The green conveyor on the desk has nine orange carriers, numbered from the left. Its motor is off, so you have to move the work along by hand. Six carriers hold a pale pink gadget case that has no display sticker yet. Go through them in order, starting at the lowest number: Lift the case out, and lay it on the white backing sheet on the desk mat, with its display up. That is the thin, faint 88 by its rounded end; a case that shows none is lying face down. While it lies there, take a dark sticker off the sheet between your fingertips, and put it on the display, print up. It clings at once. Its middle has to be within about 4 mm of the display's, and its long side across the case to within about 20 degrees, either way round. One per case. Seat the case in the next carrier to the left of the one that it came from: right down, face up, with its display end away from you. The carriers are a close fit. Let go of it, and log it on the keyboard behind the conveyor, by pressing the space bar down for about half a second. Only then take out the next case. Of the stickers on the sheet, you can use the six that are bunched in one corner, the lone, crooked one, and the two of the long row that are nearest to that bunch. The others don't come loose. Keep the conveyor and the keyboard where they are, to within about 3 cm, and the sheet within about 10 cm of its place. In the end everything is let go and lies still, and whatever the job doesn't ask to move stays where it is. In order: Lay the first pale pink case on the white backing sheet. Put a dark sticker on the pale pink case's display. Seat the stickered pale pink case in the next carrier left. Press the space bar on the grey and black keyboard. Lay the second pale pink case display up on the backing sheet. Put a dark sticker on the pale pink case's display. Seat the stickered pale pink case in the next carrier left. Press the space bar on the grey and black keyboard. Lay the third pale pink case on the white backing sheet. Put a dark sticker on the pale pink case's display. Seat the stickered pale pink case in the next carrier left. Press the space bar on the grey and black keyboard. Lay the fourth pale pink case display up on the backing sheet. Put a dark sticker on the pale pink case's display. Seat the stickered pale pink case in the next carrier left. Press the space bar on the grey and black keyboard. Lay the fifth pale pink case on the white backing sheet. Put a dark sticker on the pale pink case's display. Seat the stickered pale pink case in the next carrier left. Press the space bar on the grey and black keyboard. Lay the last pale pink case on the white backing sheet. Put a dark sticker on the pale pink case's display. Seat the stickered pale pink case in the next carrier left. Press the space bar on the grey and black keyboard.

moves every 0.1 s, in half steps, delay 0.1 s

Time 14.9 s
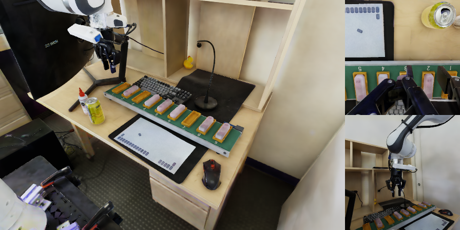C540 R434595438495600500419496559039e403489329

R505518582501500492500
R507512564500500494500
R509508554
R509504548500502494500
R508504545500502494500
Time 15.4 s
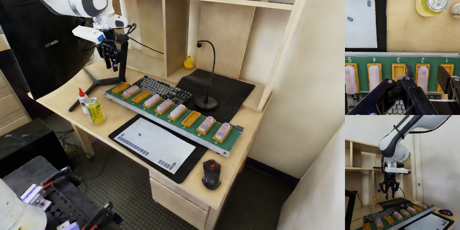C540 R433598447497600500419497558039e405492337

R505502540500502494500
R504502537
R505502534
R505502534
R506502532
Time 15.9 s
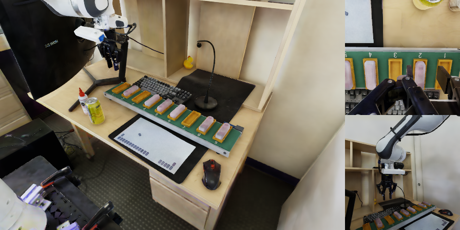C540 R433599452498600501419498559039e406495341

R506500525
R508498520
R507496515
R506494513
R507494511
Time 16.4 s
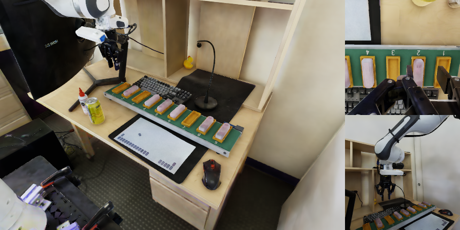C540 R433600454498600501419498559039e406496343

R505494510
R504496508
R502498505
hold
hold
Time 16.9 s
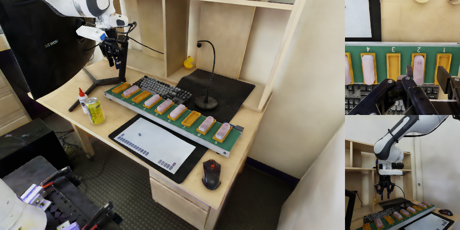C540 R434600456500600501419499559039e406496344

hold
hold
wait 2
R504520512
R512540527
R518562545
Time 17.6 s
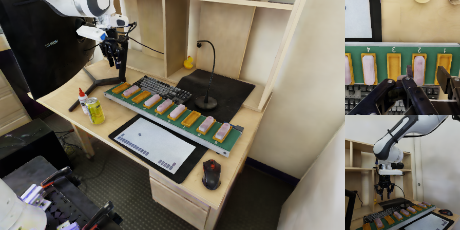C540 R434601456499600500419500559039e407498346

R522578559
R524578564
R527580569
R528578571
R529572569
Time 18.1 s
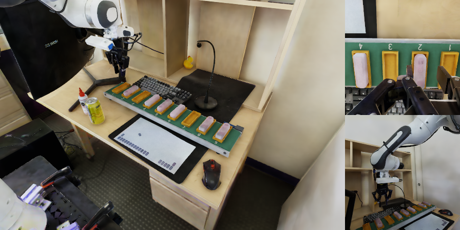C540 R437615463498600498419500559039e411506355

R523552555505500498500
R520546545506500496500
R518540538506498496500
R516536533506500496500
R515534531505500498500
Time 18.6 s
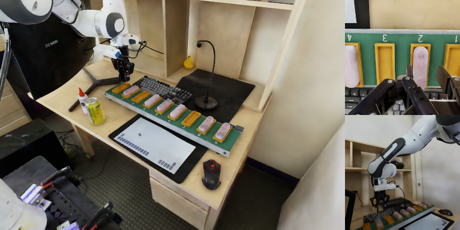C540 R439624469499600497419500559039e413514362

R514530528505500498500
R513522524506500496500
R514520522508500496500
R512518521508500496500
R512518519505500498500
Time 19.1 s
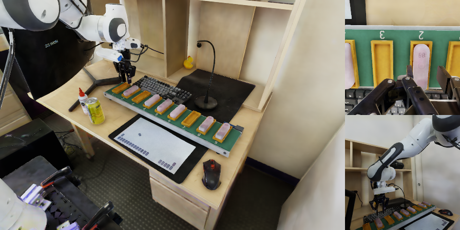C540 R440628471499600497419500559039e414518365

R512520519505500498500
R510518518505500498500
R509514516505498498500
R509508516506498496500
R510504514506498496500
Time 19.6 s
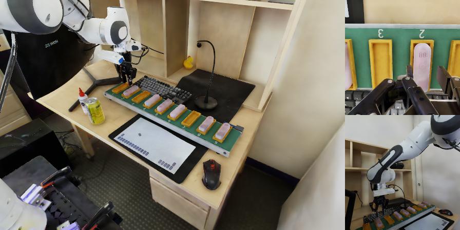C540 R441631472499600497419501559039e414519366

R508502513508498496500
R508502513507500498500
R506502508
R503504503
hold
